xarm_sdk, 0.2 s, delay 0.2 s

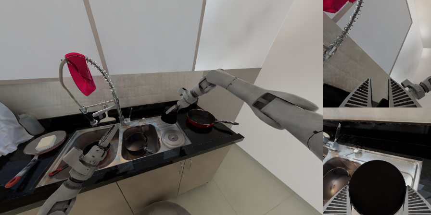R 689 -60 155, 34 52 -78, 64 -74 -22, 109. L 432 289 211, 81 -40 44, -58 -69 44, 34. Base. Camera 51 26 559, 87 0 -50, 0 -100 0
right.set_servo_cartesian([688.7, -60.0, 154.6, -164.4, -35.7, 31.4])
right.set_gripper_position(773)
left.set_servo_cartesian([432.1, 289.2, 210.6, 45.1, -51.6, 101.9])
left.set_gripper_position(239)
base.move(0.0, 0.0, 0.0)

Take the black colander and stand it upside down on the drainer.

right.set_servo_cartesian([707.8, -56.8, 126.8, -178.6, -33.0, 41.4])
right.set_gripper_position(733)
left.set_servo_cartesian([427.7, 333.4, 209.8, 45.2, -51.4, 106.2])
left.set_gripper_position(250)
